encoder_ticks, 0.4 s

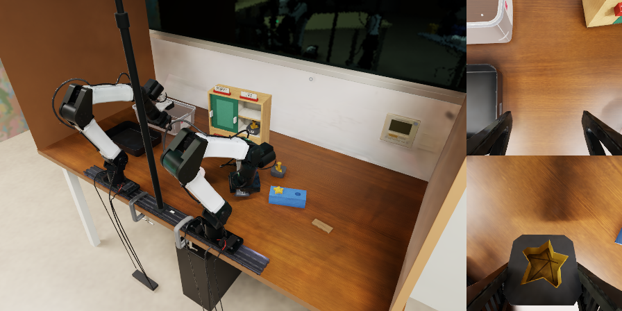R joints -15 62 36 -57 -19 -56, 181 -240 91, 19 29 -94, 68 -72 -9, 60. L joints 0 66 49 -43 -1 -1, 288 247 162, 50 0 -87, 0 -100 0, 70. Camera -598 -742 901, 67 47 -57, 57 -82 -1
1875,2758,2455,1397,1830,1410,60,2053,2802,2610,1558,2038,2042,70

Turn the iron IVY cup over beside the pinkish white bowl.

2018,2708,2377,1557,1694,1505,19,2053,2804,2610,1558,2038,2042,69
